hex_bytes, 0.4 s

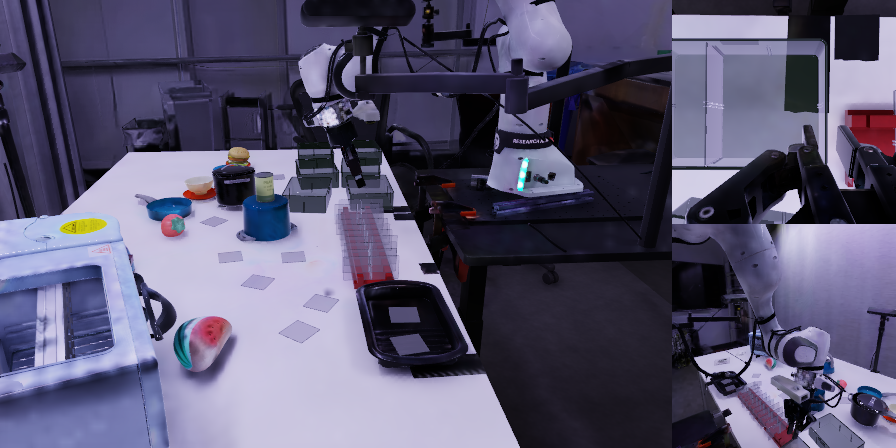R 60 452 1384, 35 94 3, 7 0 -100, 22. Camera 534, 0 38 92, 100 0 0

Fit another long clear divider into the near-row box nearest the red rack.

76CA9A7FB7F581E810C00
